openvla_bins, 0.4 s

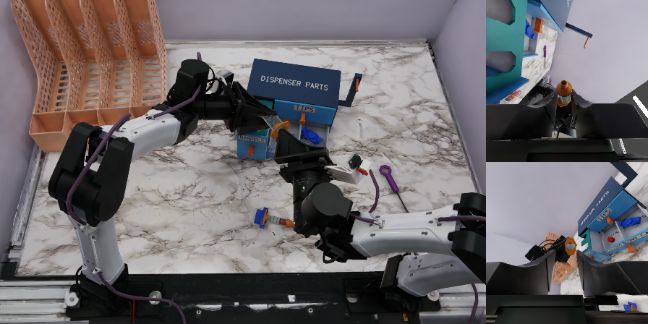R 98 -42 824, 5 -89 45, 44 42 79, 48. L 54 -102 895, 94 -4 33, 19 -75 -63, 28. Camera 917, 1 -50 -87

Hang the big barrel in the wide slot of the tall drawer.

129 129 129 127 129 129 136 128 129 129 128 127 130 0
